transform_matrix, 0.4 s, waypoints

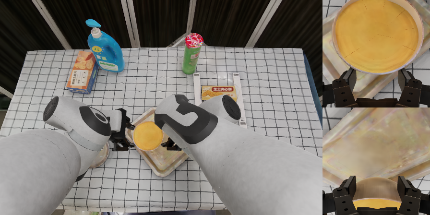R 418 5 89, -5 50 -86, -99 -11 -1, 55. L 405 129 87, 5 -49 -87, -99 -10 0, 55. Camera 227 -13 839, 38 5 -92, 10 -100 -2
right matrix: 0.095 -0.994 -0.049 0.418 -0.858 -0.107 0.502 0.005 -0.504 -0.006 -0.863 0.089; gripper: 0.055
left matrix: 0.090 -0.995 0.049 0.405 -0.866 -0.102 -0.490 0.129 0.492 0.002 -0.870 0.087; gripper: 0.055

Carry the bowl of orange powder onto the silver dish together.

right matrix: 0.092 -0.995 -0.049 0.374 -0.859 -0.104 0.502 0.160 -0.504 -0.005 -0.864 0.089
left matrix: 0.087 -0.995 0.048 0.362 -0.863 -0.099 -0.496 0.282 0.498 0.002 -0.867 0.090
